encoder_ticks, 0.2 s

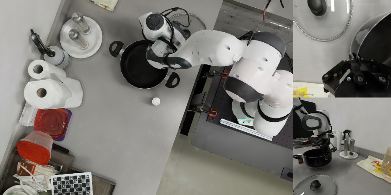R joints -7 24 -7 -125 5 151 -17, 545 -138 116, 1 -1 -100, -2 100 -1, 4. Camera 461 186 1487, 1 -4 -100, -94 -34 0
1973,2325,1966,623,2110,3761,1853,4

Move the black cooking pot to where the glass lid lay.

1984,2286,1959,618,2103,3718,1874,0
